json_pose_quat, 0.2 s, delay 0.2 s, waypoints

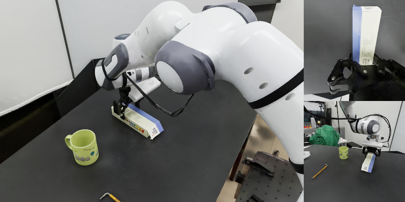R 658 -260 30, -1 -1 -100, 16 99 -1, 80. Camera 147 381 751, 42 -66 -63, -85 -53 0
{"arm": {"position": [0.658, -0.260, 0.030], "rotation": [0.004, -0.083, -0.997, 0.004], "gripper": 0.080}}

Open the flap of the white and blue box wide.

{"arm": {"position": [0.660, -0.267, 0.019], "rotation": [0.002, -0.109, -0.994, 0.000]}}
